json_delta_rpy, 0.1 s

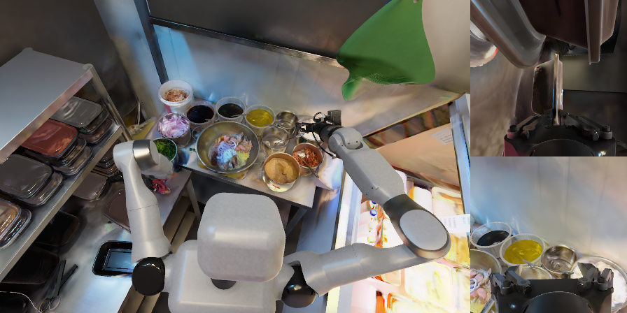R 654 -308 314, 78 25 -58, 29 -96 -1, 88. L 410 599 84, -12 94 -32, -4 31 95, 8. Camera -89 -17 1141, 54 1 -84, 6 -100 2

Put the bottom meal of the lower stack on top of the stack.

{"left": {"position": {"x": -0.2, "y": -0.3, "z": 16.6}, "rotation": {"roll": 1.7, "pitch": 0.5, "yaw": 0.0}, "grip": 0.00}}
